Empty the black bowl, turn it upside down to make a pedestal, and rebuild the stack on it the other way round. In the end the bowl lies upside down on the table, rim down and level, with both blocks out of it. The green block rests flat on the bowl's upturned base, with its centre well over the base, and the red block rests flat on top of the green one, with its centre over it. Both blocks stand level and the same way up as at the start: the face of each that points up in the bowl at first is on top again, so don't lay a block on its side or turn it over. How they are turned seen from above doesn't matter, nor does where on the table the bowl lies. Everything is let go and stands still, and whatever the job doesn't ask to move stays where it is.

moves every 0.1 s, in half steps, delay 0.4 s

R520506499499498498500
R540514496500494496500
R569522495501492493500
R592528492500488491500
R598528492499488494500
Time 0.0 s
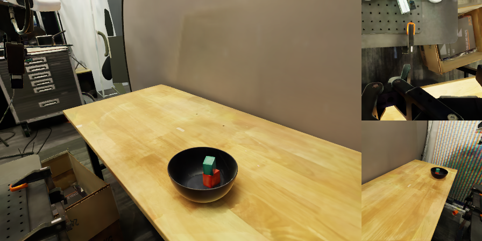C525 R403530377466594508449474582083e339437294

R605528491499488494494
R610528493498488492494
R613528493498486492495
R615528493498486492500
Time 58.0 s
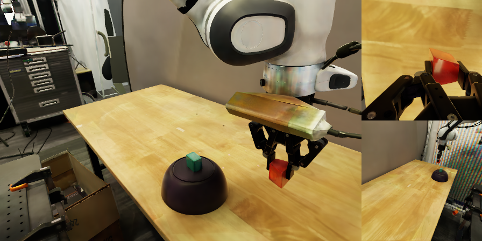C525 R544571342504600503433501574032e433455333

R384488528492506502490
R392486524491506500490
R413484514493506499490
R423484511493504499490
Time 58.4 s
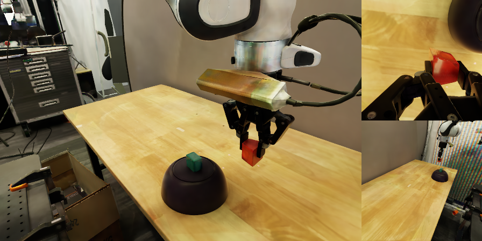C525 R530567350501600503432498573032e425446335

R432484507493504499490
R437486504493504499490
R443486506495506498490
R448486503495506498490
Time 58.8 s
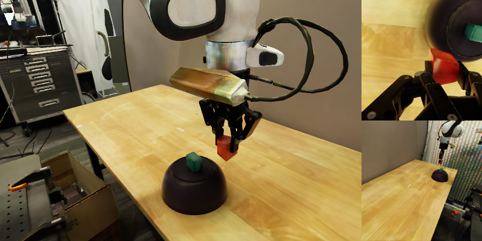C525 R519567356500600502432498573032e418441336

R453486501495506498490
R458488501496504500490
R460488500496504500490
R461488502495504498490
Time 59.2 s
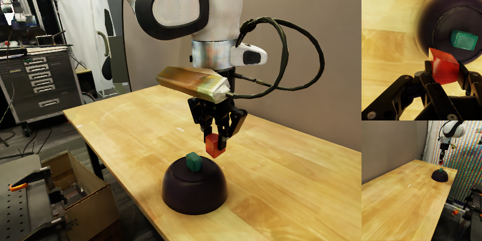C525 R514567358500600502432498574032e415439336

R462488501495504498490
R468488498493504499490
R472488494493506499490
R476488492493506499490
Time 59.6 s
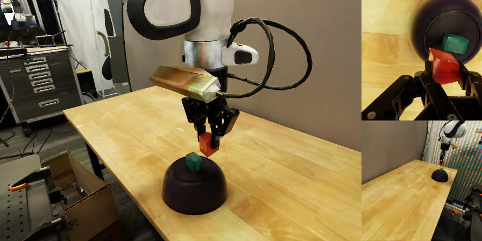C525 R511567359500600503432498573032e413438336

R478488491495506498490
R478488491495504498490
R480488492
R486490494
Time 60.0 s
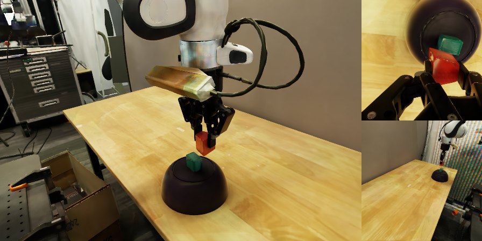C525 R510567360500600502432498574032e412437336

R493494495
R500500496
R503502496
R505504497
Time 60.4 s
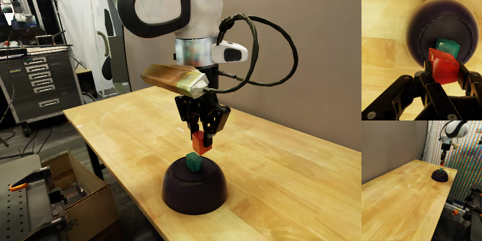C525 R507565359501600500433500575032e410436335

R504504500
R505504502
R505504502
R505504502
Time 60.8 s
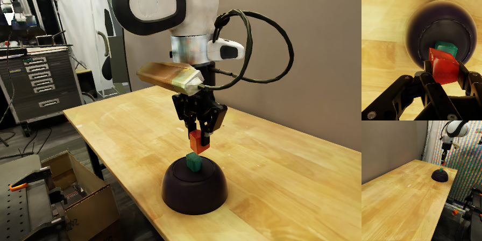C525 R506565359501600500434501575032e409435335

R505504502
R505504502
R505504502
R496506506
R488508512
R479508517
R473508518
R475506512
R479510508
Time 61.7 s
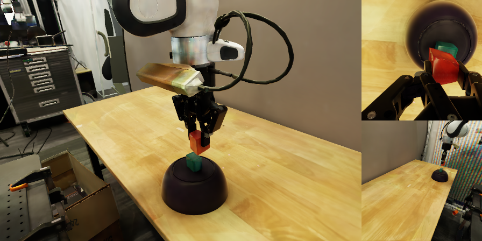C525 R506565359501600500433501575032e409435335

R486510503
R488510499
R491512500
R493516499
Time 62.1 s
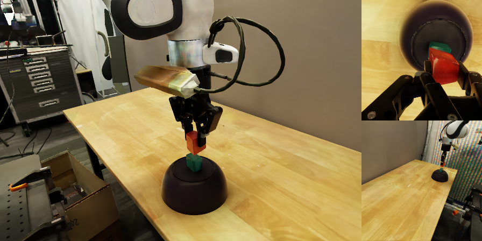C525 R504567362501600500433501574032e409435336

R494516501
R494516501
R494510501
R494506501
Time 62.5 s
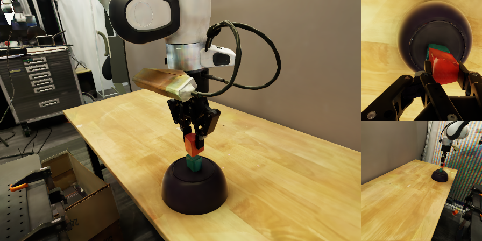C525 R503568361501600500433501574032e409435336

R494502501
R495500503
R495500503
R495500503
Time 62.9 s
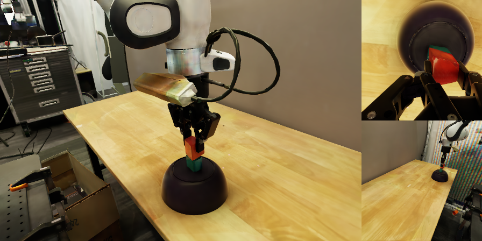C525 R503570361501600499433501574032e410436337

R495500503
R495498503
R496498502
R497496499
R497496499
R499496498
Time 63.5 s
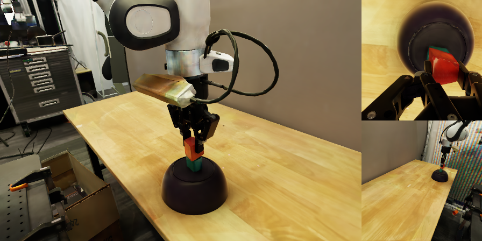C525 R503571362501600499433501575032e410436337

R499496498
R499496498
R497496499
hold
hold
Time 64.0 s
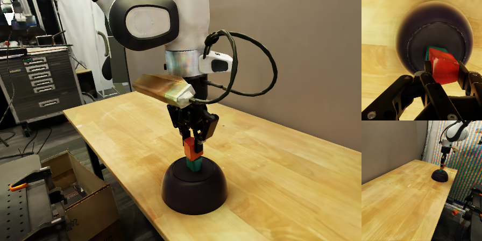C525 R503571362501600500434501575032e410436337

hold
hold
hold
hold
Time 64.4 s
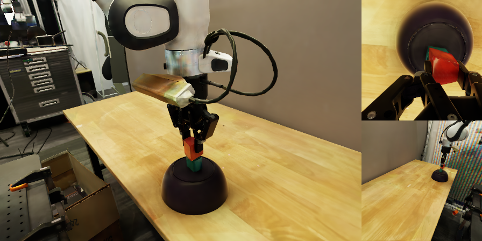C525 R503570361501600500434501575032e410436336

R500502500501500502527
R502502499501500502527
R502502499501500502527
R501502502501500502520
R501480502501500502517
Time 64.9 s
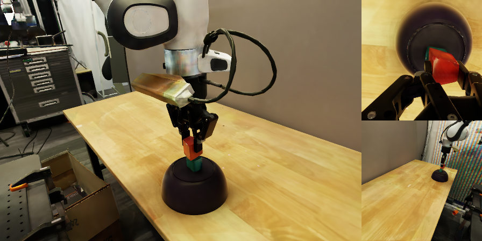C525 R502570361501600500434501575032e409436336

R501458502501500502508
R501422502501500502514
R498390501499500503509
R497366499499500503518
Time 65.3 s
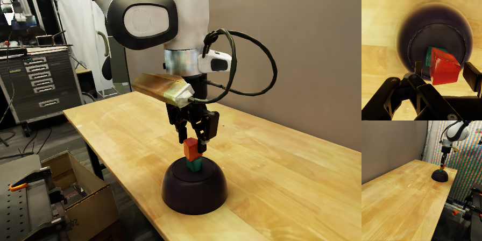C525 R503570361501600500434501575059e408435336

R496356497498500501510
R497396495496500502509
R496438491
R497478490493500504500
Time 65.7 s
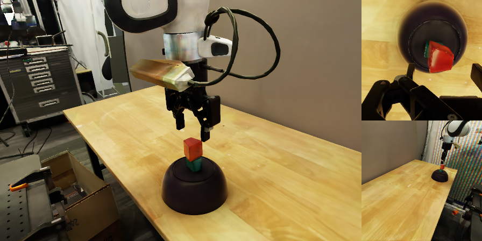C525 R503556362501600502434500575077e402432333

R501500488493500504500
R502506490493500504500
R504506489493500504500
R505504491495502503500
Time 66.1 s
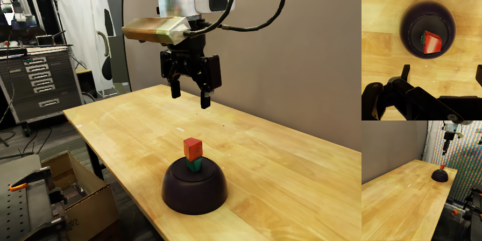C525 R502545363502600503434499575083e397429331

R507504496
R508502498
R507500501
R504500503
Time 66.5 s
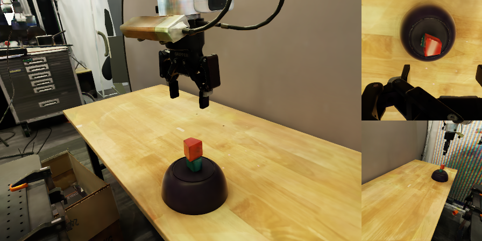C525 R502545362501600501433500575083e397429331

R502498504
hold
hold
hold
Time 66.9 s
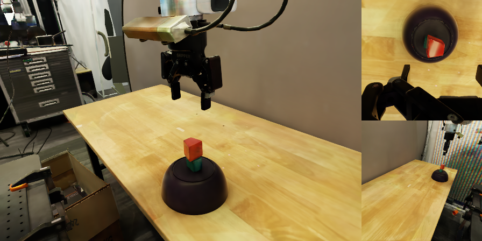C525 R503546361500600500434500575083e398430331

hold
hold
hold
hold
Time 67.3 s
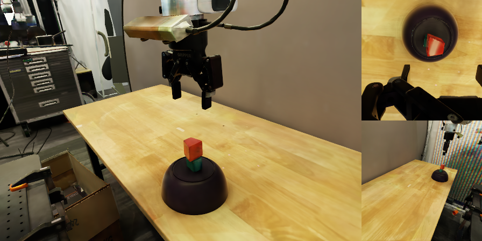C525 R503545362501600500434501575083e398430331

hold
hold
hold
hold
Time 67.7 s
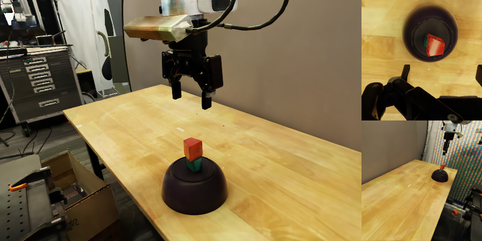C525 R503545361501600500434501575083e398430331

hold
hold
hold
hold
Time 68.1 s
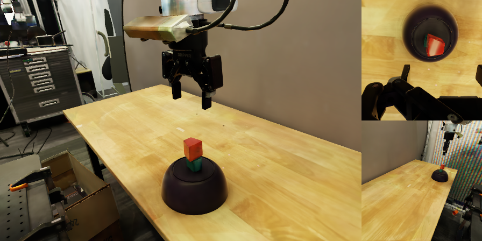C525 R503545361501600500434501575083e398430331

done
